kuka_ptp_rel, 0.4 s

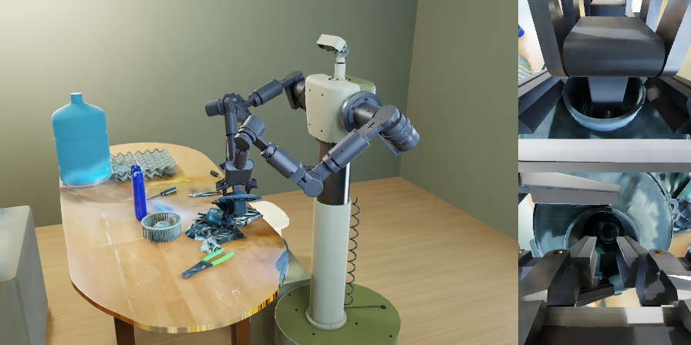R joints -22 101 43 -57 57 86 62, 459 94 188, 9 49 -87, -15 -85 -50, 20. L joints -134 -104 105 -85 -44 114 54, 461 91 185, -11 -63 -77, -99 17 0, 73. Camera 944 1678 871, -32 -88 -34, -94 34 0

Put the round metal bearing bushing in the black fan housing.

R: PTP_REL {A1 5.54, A2 -4.62, A3 0.22, A4 -5.34, A5 6.93, A6 5.36, A7 3.59}
R: GRIP(71.3)
L: GRIP(32.1)
